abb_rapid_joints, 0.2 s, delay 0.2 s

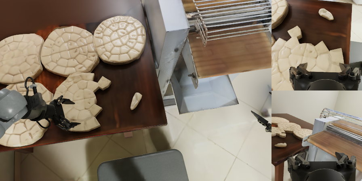R joints 64 -68 -80 124 36 -10 -67, 296 -393 252, 83 45 -33, 54 -81 23, 86. L joints 133 24 -74 -99 -48 12 42, 425 237 67, 10 -52 -85, -98 -19 0, 89. Camera 138 47 947, 36 -6 -93, -17 -98 0
T_ROB_R: MoveAbsJ [64.1,-68.0,-80.0,124.0,35.9,-10.1,-66.7], vmax, fine, tool0;
T_ROB_R: g_MoveTo 85.9;
T_ROB_L: MoveAbsJ [133.2,23.7,-74.5,-99.1,-47.7,12.3,41.8], vmax, fine, tool0;
T_ROB_L: g_MoveTo 89.4;

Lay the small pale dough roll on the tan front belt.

T_ROB_R: MoveAbsJ [62.3,-64.5,-83.3,129.5,30.2,-5.2,-65.8], vmax, fine, tool0;
T_ROB_R: g_MoveTo 79.0;
